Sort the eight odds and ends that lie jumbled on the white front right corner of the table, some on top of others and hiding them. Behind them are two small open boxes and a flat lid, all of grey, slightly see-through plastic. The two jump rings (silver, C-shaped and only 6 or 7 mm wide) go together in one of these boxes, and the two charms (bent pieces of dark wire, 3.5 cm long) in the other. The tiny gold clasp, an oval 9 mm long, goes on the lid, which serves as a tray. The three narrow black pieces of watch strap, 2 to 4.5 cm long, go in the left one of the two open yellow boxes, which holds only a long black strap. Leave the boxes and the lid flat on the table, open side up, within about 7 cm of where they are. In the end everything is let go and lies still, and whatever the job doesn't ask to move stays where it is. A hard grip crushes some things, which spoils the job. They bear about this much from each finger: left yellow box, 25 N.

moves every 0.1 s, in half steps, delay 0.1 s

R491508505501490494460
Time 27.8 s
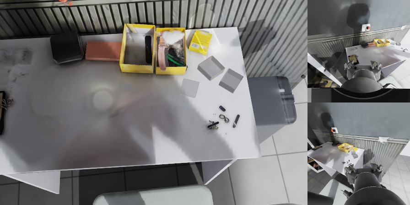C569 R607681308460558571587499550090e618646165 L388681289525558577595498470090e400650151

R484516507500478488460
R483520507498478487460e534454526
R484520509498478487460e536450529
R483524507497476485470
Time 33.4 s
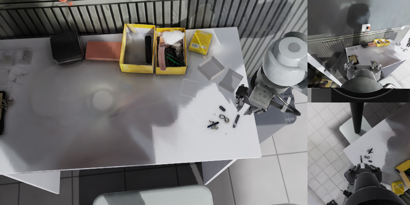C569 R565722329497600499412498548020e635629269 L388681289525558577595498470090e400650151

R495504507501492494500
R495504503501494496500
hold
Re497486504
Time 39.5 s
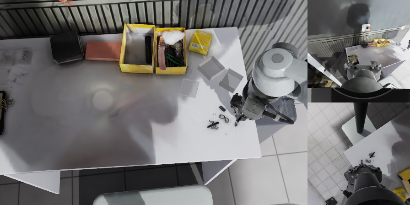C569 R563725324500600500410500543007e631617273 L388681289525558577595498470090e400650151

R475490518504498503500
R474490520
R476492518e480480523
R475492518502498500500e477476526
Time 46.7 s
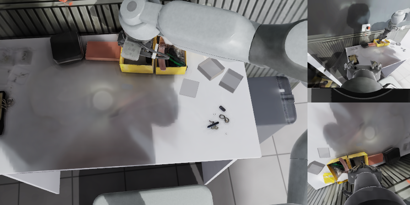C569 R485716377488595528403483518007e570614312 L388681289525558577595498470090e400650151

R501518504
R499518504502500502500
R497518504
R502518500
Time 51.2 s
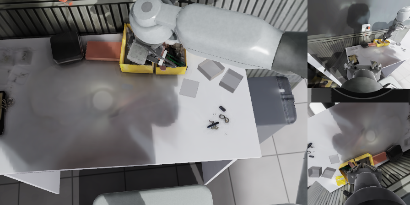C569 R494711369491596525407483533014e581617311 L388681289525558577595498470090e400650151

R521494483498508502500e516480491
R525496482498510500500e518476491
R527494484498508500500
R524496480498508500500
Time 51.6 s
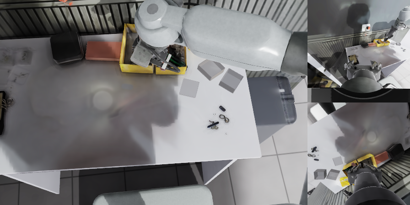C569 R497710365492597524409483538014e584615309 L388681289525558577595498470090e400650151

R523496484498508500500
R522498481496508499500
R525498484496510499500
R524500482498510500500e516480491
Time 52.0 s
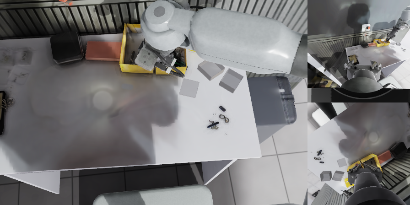C569 R501710362494597522412484544014e588614308 L388681289525558577595498470090e400650151

R524500480498510502500e516478489
R525498482498508500500
R525498486498508500500
R523502484496508499500
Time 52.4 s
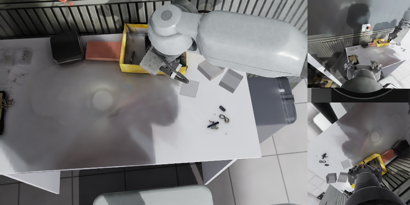C569 R506710358495598521415485550014e591611306 L388681289525558577595498470090e400650151

R524504482496508499500
R524506480498510500500
R524506480498510502500
R524506480496508501500e516484489
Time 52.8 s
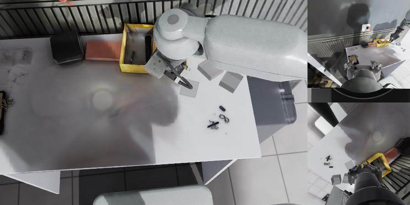C569 R510711354496598519418486556014e594611305 L388681289525558577595498470090e400650151

R525504482496510499500e514482488
R522500490498508498500
R519504485498506500500
R522506481498508502500
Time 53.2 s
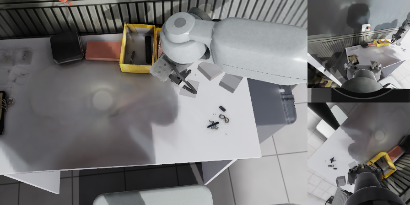C569 R514713351497598517421487560014e596610303 L388681289525558577595498470090e400650151

R524506480496510501500
R524506482496510499500e516490489
R526506480496510499500e514488488
R524506482498508500500
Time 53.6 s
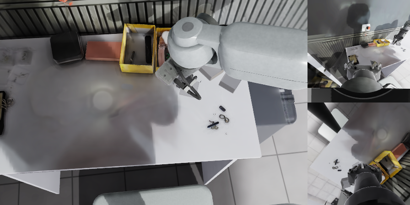C569 R518714347498599514425489566014e600610301 L388681289525558577595498470090e400650151

R525506482498510502500
R521504483498508502500
R521504483498508500500
R522506481498510500500
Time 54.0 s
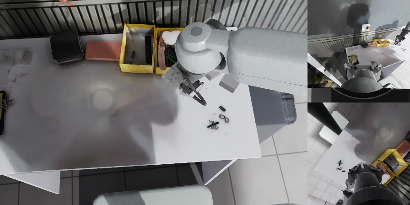C569 R522715343498599513430490570014e603610299 L388681289525558577595498470090e400650151

R524506480496510501500
R524506482496510501500e515490486
R524506482496510499500e512488488
R525506482498508500500
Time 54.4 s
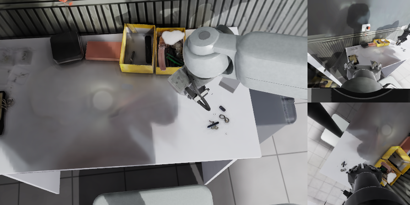C569 R526717339499599510435491575014e606609297 L388681289525558577595498470090e400650151

R524506480498508500500
R522506481498508500500
R519504483496508501500
R522506481496510501500
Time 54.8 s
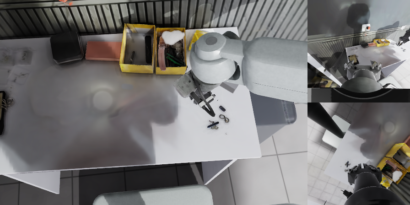C569 R531718336499600509438493579014e609609295 L388681289525558577595498470090e400650151

R525506482496512499500
R524506480496510499500e513488486
R524506480498510500500e513486484
R525506482498508500500
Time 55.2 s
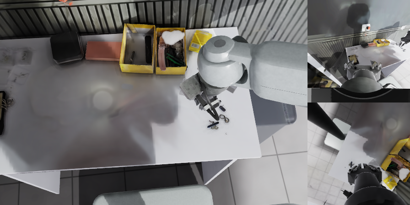C569 R535720332500600506444495583013e612609293 L388681289525558577595498470090e400650151

R522506481496508501500
R521504483498508502500
R514502490
R512502490498506500500e501486492
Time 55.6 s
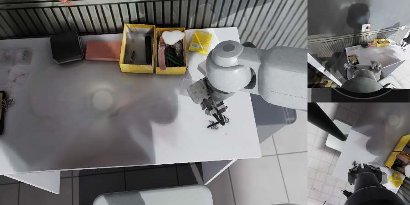C569 R539721329500600504449496586013e616609290 L388681289525558577595498470090e400650151

R512502490498506500500e501482494
R516502491500506500500
R514502490500506500500
R512504490
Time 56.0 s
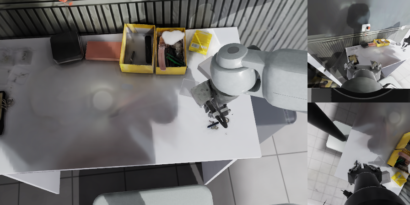C569 R541721327500600503452497588013e617608288 L388681289525558577595498470090e400650151

R510502492498504500500
R510502492e499482496
R510502492498504500500e497478495
R511500494
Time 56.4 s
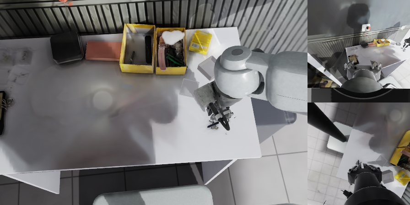C569 R543722325500600502454498589013e618607287 L388681289525558577595498470090e400650151

R507500495500504500500
R507500495
R507502493e497484495
R507502493498504500500e494480497
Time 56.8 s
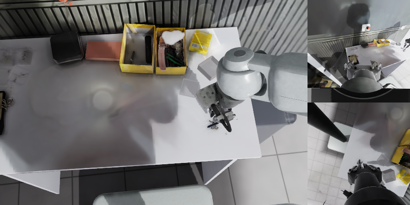C569 R544723324500600501456499590013e618606286 L388681289525558577595498470090e400650151

R509500495
R509500497
R509500495500504500500
R507500493e497482493
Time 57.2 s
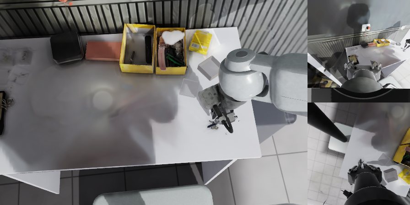C569 R546723323500600500458500591013e617603286 L388681289525558577595498470090e400650151

R507502495e492476497
R506500499
hold
hold
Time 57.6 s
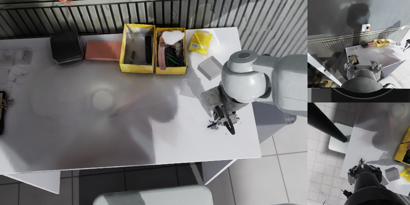C569 R547723322500600500459500591013e617601285 L388681289525558577595498470090e400650151

hold
R494502497
R491504494
R491506492
R491508494e480482511
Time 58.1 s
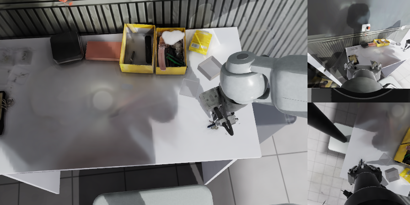C569 R546724322500600501459500591013e616600286 L388681289525558577595498470090e400650151

R491508494e476476510
R496504497
R496502497
R496504497
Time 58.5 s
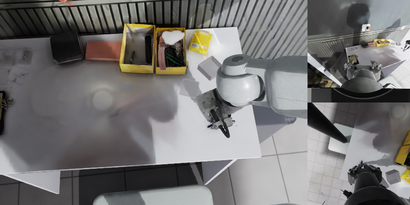C569 R544725321500600500459500591013e613598287 L388681289525558577595498470090e400650151

R494508497e478480508
R495510495e472474509
R500506500
R498506500
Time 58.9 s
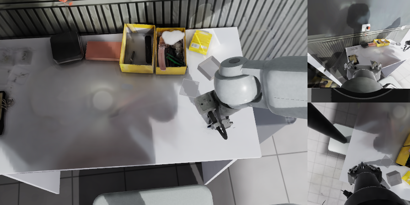C569 R543726320500600500459500591013e610595288 L388681289525558577595498470090e400650151

R498506500
R500508498e479480506
R500510500e472476507
R506506503
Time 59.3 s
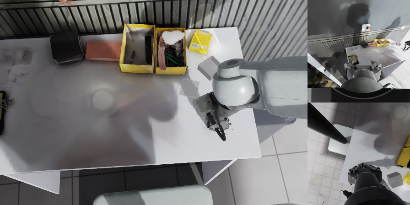C569 R542728319499600500459500591013e608594289 L388681289525558577595498470090e400650151

R504502503
hold
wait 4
R500500500500498500495
R500502502500498500495
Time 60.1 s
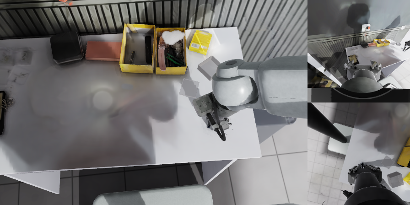C569 R543728320500600500459500591013e606592290 L388681289525558577595498470090e400650151

R502502502500500500493
R500502500498500500495e489490502
R500494498498500500495e484480499
R502486498500500500495
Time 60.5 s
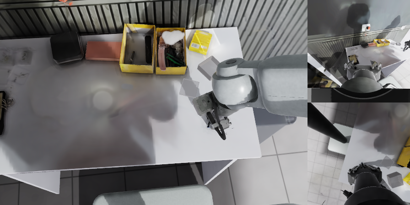C569 R543728320500600500459500591006e605591290 L388681289525558577595498470090e400650151

R500478500502498500495
R498474498500498500504
R498484500e487476492
R498494502e486482498
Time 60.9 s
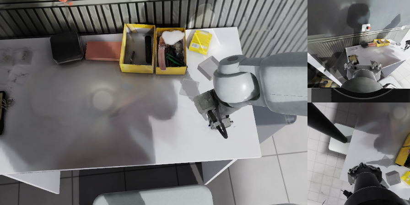C569 R543724320500600500458500591006e604587288 L388681289525558577595498470090e400650151

hold
hold
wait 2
R491496506502498500500
R483494515502494500500
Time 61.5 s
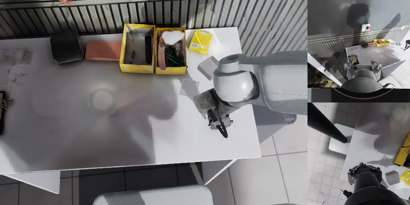C569 R543724320500600500458500591006e602585288 L388681289525558577595498470090e400650151

R478490521502492500500
R480492521502492498500e466482508
R478494519504492499500e464480508
R482492521504490499500
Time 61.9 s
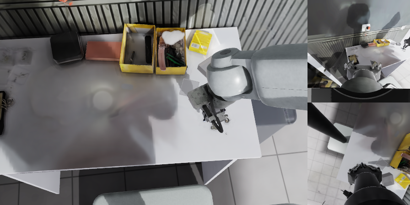C569 R538722324500600502454498589006e598584290 L388681289525558577595498470090e400650151

R488494512502494500500
R487492514502494498500
R481492517502492498500e475488506
R478490521504490501500
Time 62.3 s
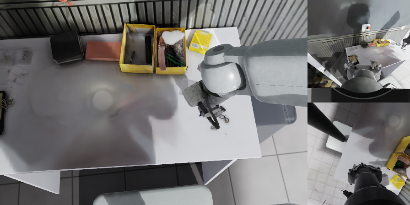C569 R536721327500600504449497586006e594582291 L388681289525558577595498470090e400650151

R480490521504490501500
R478490521504490499500
R478490521504490499500
R478492519502490500500
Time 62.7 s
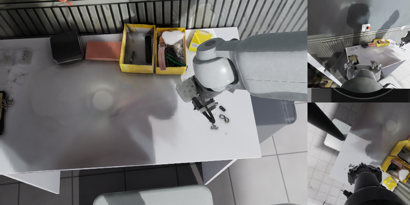C569 R531719332500600507444494582006e590580292 L388681289525558577595498470090e400650151

R483496515502492500500
R481496515502492498500
R479494515502492498500
R478492519502490498500
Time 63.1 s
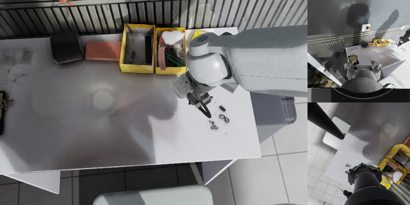C569 R528717335499600508439493579006e587580293 L388681289525558577595498470090e400650151

R478494519502490500500
R478494519504490501500
R481494517504490499500
R479494517502490498500
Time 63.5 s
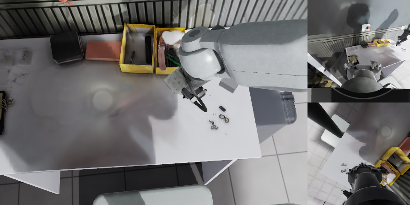C569 R524715339499599511434491574006e583579294 L388681289525558577595498470090e400650151

R481494515502492500500
R481494515502492500500
R479494517502492498500
R478494519502490498500
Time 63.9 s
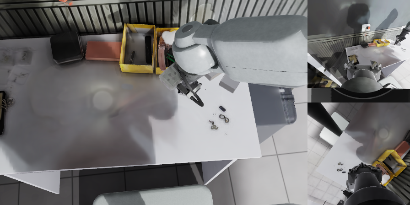C569 R520714343498599513430490570006e581579295 L388681289525558577595498470090e400650151

R479494517502490500500e496510510
R481494517504492501500e500512510
R477494516504492501500
R479494517502490500500
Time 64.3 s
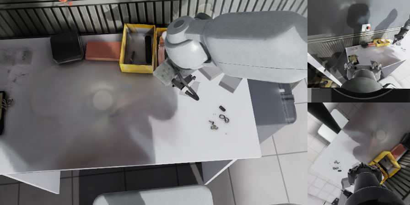C569 R516712347497599515425488565006e579580296 L388681289525558577595498470090e400650151

R481494515502492498500
R483496515502492498500
R479496515502490498500e500516512
R478494519502490500500e504520513
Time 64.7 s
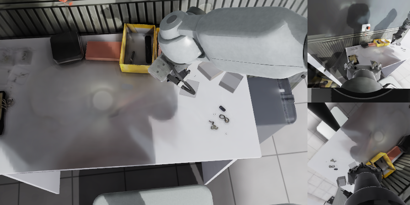C569 R512710351497598517421487560006e576580297 L388681289525558577595498470090e400650151

R476496518502492502500
R480494519502492500500
R479494517502492498500
R486498510502494498500
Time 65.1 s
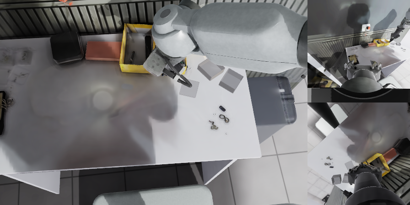C569 R508709355496598519418486555006e575583299 L388681289525558577595498470090e400650151

R486502510502494500500e506520511
R481502515502492500500e505526515
R478502519502492500500
R478502519502490500500
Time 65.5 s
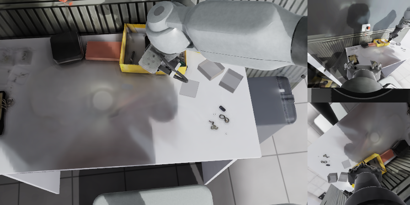C569 R505708358495598521415485550006e574585300 L388681289525558577595498470090e400650151

R476502518502490500500
R479500517502492500500
R479502517504492499500e500524514
R478502519504492499500e501528516
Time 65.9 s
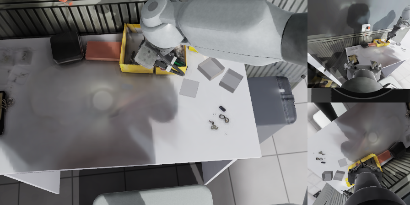C569 R501708362494597523412484544006e572587302 L388681289525558577595498470090e400650151

R475506514502492502500
R478504519502492500500
R476504518502492500500
R479504517502492500500e496524511
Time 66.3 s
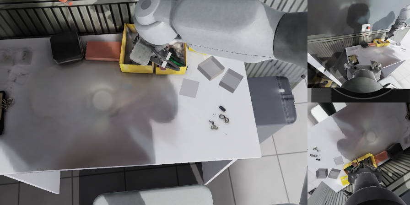C569 R496708366492597524409483538006e571591304 L388681289525558577595498470090e400650151

R481506515502492500500e500528514
R479510515502492500500
R481510517502492498500
R484508511502494500500
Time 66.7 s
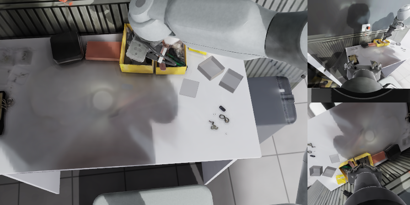C569 R493709370491596526407483532006e569594306 L388681289525558577595498470090e400650151

R486514512502494500500e504530513
R486520512502492500500e503538515
R486522508500494502500
R493522507502492500500
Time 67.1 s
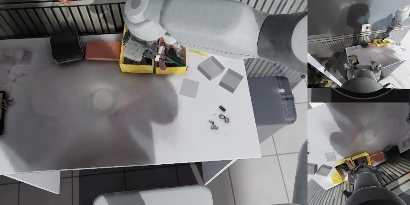C569 R490711373490596527405482527006e568599308 L388681289525558577595498470090e400650151

R495524507502492498500
R498528502500494498500e506532511
R498524502502494500500e510534510
R496524499
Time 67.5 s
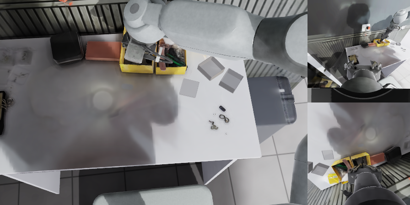C569 R488715374489595529404482522006e568602310 L388681289525558577595498470090e400650151

R498522500500496500500
R500520500
R500518500e507524505
R500518500500498500500e511528506
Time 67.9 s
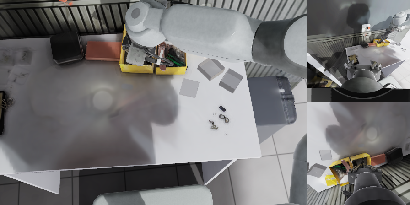C569 R488718375488595529404482519006e569605311 L388681289525558577595498470090e400650151

R498516500
R502514500500498500500
R500512502
R500512500
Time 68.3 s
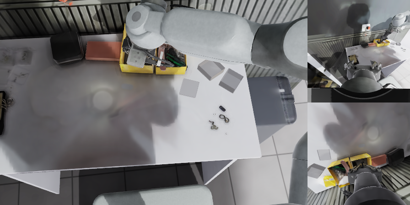C569 R488721375487595530403482518006e570609311 L388681289525558577595498470090e400650151

R500514500500498500500e510522504
R500512500e511524504
R502514498
R502512500
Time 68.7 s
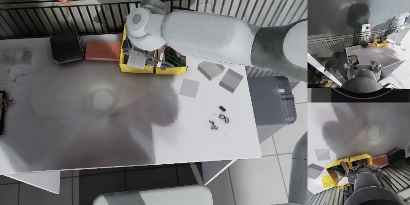C569 R487723375487595530403481517006e570612312 L388681289525558577595498470090e400650151

R502512500
R500512500
R500512500
R500512500e506522503
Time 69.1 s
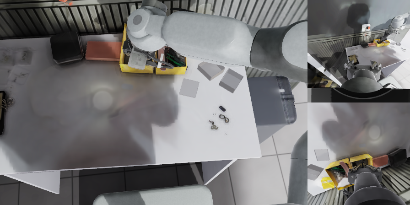C569 R487724376487595530403481517006e570613312 L388681289525558577595498470090e400650151

R500510500e508520503
R500506498
hold
hold
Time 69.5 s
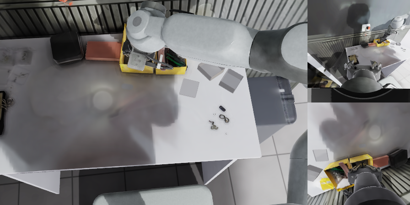C569 R487725376487595529403481517006e571615313 L388681289525558577595498470090e400650151

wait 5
R500500500500498500514
R500500500500498500514
R500500500500500500511
hold
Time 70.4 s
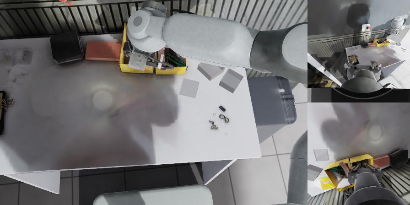C569 R488725376487595529403482516017e571616313 L388681289525558577595498470090e400650151

hold
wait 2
R500488498
R501478496
R503468496
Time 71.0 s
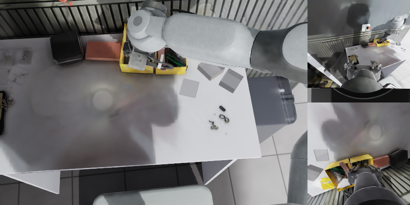C569 R488725375487595529403482516019e571615312 L388681289525558577595498470090e400650151

R503472496
R503472496
R505470493e517494495
R505466495500496500500e519494495
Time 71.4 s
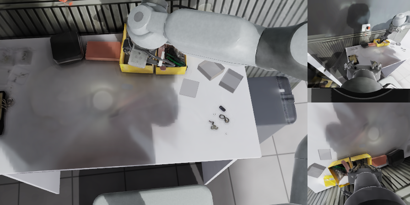C569 R488719374487595529403482516019e573612312 L388681289525558577595498470090e400650151

R503478496
R507480497500496498500
R512476492499492496500
R511474494498492498500
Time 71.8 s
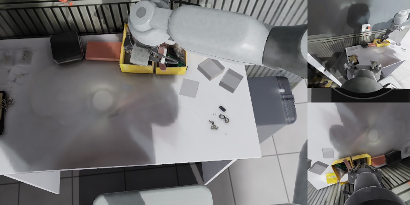C569 R489715373487595528402483513019e575611311 L388681289525558577595498470090e400650151

R516478493500492498500
R522482488498490498500
R520486489498492498500
R525490494498494498500
